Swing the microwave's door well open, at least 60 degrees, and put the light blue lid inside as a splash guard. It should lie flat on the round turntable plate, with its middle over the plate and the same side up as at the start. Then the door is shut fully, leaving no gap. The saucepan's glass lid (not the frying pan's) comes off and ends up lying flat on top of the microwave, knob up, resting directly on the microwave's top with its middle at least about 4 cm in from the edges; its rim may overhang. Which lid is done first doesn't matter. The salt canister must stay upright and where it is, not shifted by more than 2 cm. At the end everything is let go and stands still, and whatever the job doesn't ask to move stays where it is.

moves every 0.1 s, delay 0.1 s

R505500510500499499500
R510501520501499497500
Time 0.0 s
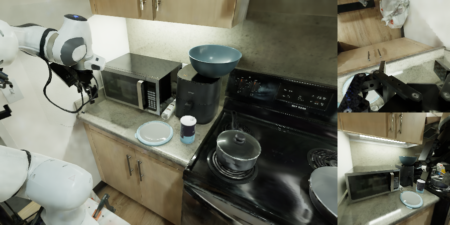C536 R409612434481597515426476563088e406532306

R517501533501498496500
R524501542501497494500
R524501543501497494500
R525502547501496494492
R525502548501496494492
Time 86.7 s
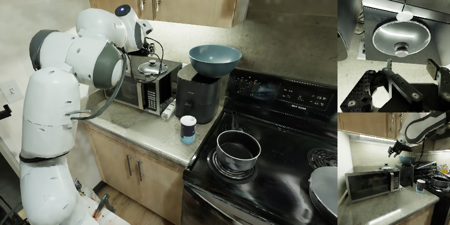C536 R469592525516573566403499525066e445542366

hold
hold
hold
hold
hold
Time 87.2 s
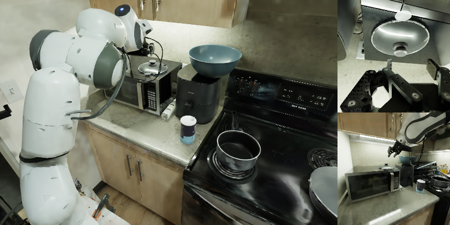C536 R468592525516573566403499525066e445542366

hold
hold
hold
hold
hold
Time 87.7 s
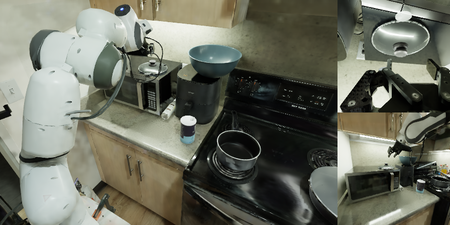C536 R468592525516573566403499525066e445542366

hold
hold
hold
hold
hold
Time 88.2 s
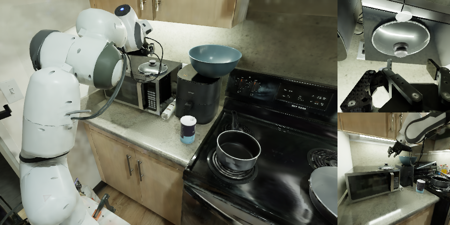C536 R468592525516573566403499525066e445542366

done
